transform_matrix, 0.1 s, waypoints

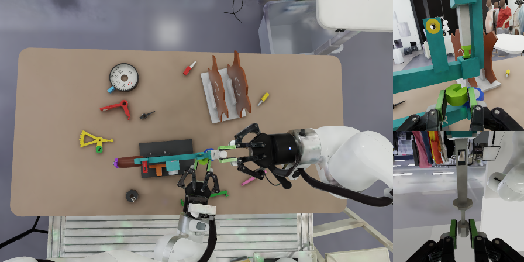R 475 -96 371, -9 99 10, -100 -9 0, 17. L 450 -65 118, 99 -17 2, -17 -99 -1, 31. Camera 476 10 1020, 8 -6 -99, 0 -100 6
right matrix: -0.005 -0.996 -0.088 0.475 0.105 -0.088 0.991 -0.096 -0.994 -0.004 0.105 0.371; gripper: 0.017
left matrix: -0.016 -0.167 0.986 0.450 -0.005 -0.986 -0.167 -0.065 1.000 -0.008 0.015 0.118; gripper: 0.031

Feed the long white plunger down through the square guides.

right matrix: -0.013 -0.996 -0.089 0.475 0.111 -0.090 0.990 -0.096 -0.994 0.003 0.112 0.366; gripper: 0.000
left matrix: -0.019 -0.170 0.985 0.451 -0.005 -0.985 -0.170 -0.066 1.000 -0.008 0.018 0.119; gripper: 0.000
